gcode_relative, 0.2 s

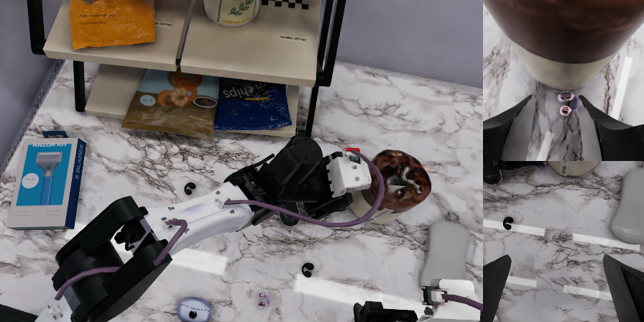R 241 -228 143, 80 17 -57, 20 -98 0, 104. L 442 -138 36, 33 -84 -43, -93 -37 1, 45. Camera 156 -5 777, 38 10 -92, 25 -97 0

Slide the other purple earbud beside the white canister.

T2 G91 G1 X0.0 Y0.0 Z-4.8 A0.0 B0.0 C0.0 S45.5
